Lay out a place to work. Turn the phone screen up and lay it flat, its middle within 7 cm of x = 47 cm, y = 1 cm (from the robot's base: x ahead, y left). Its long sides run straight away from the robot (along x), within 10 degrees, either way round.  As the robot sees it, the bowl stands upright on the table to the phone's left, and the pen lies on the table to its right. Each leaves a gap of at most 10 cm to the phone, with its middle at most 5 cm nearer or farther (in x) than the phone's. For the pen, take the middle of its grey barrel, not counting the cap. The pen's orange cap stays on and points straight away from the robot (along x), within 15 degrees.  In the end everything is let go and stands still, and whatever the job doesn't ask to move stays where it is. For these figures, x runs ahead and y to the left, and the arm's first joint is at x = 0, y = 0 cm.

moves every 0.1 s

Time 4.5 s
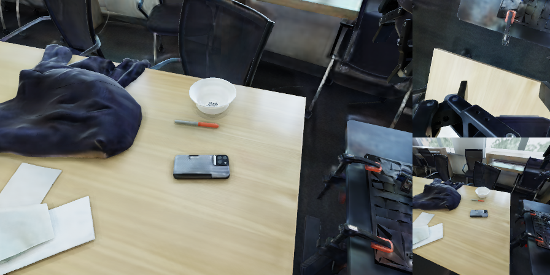C548 R577563352515596524496524403088e679482296

R489510500499500502500
R478520499498499505500
R468530499496499506500
R475528497496500505500
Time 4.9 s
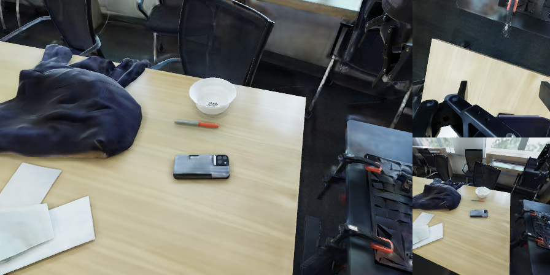C548 R571568353510597524497524403088e675479298

R473530496495500505500
R470531495495500506500
R466534494494500507500
R474528494495501506500
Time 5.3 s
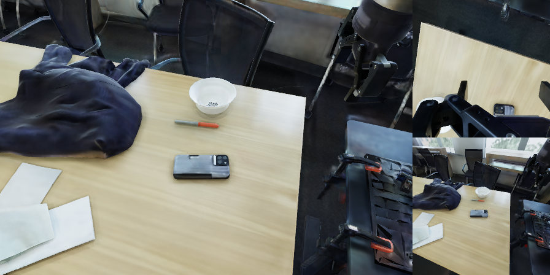C548 R562576353504598521497521402088e668475301

R473529494495501506500
R470530494495500506500
R466533494494500507500
R475528495495500505500
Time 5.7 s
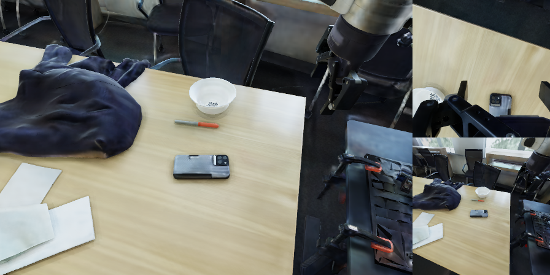C548 R553584353497598518497517402088e659471306

R474529495495501505500
R470530495495500506500
R465533495494500507500
R473527496495500505500
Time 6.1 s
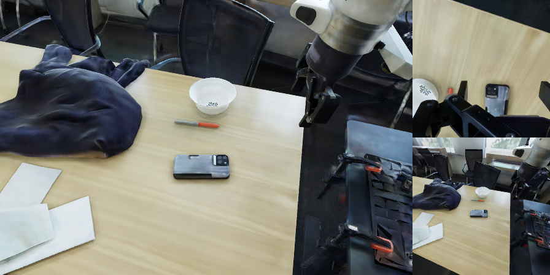C548 R545592352490599514497514401088e648468310

R472528498495500505500
R468528499495499506500
R463531499495499507500
R471526500496499505500
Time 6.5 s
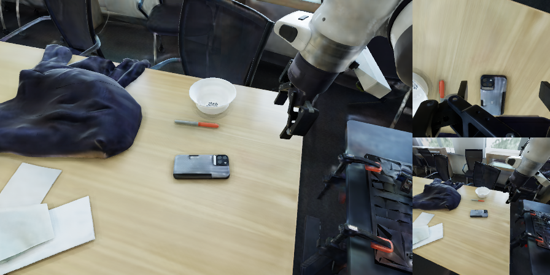C548 R537600351483598510496509401088e636466315

R470528501496498504500
R467529501496498505500
R462532501496498506500
R470526502498498505500
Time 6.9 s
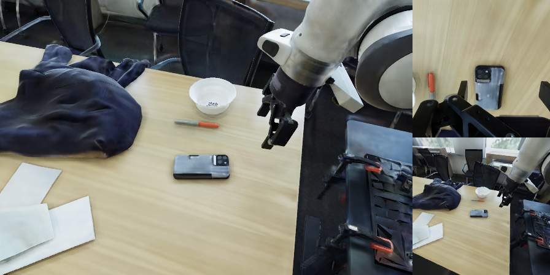C548 R528607350477597505497505400088e622467318

R470529503498498504500
R468531504498498505500
R465532503498498506500
R469528502499498505500
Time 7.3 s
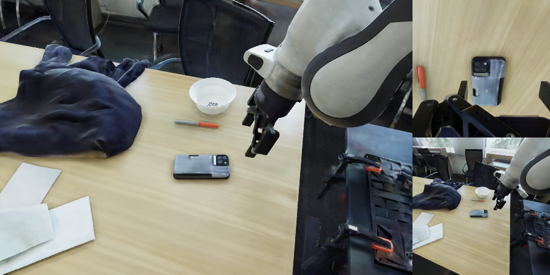C548 R521614350472596503497502400088e609470319

R474528503499498503500
R479526506499498503500
R483523507499499503500
R485520506
